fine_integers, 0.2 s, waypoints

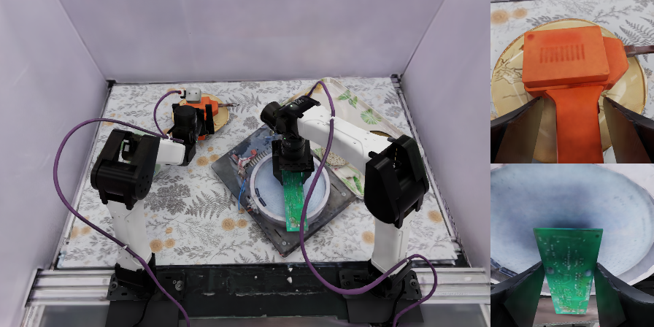R 267 -92 102, 4 -8 -100, -1 -100 8, 54. L 526 199 60, 94 -5 -34, -5 -100 1, 67. Camera -127 25 847, 51 2 -86, 0 -100 -2
26665,-9223,10169,30582,-116,573,5394,52606,19862,5996,25442,-525,17846,6658

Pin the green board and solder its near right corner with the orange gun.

26577,-9296,10149,30543,-41,601,4024,52237,19925,3719,25826,-653,17484,2599
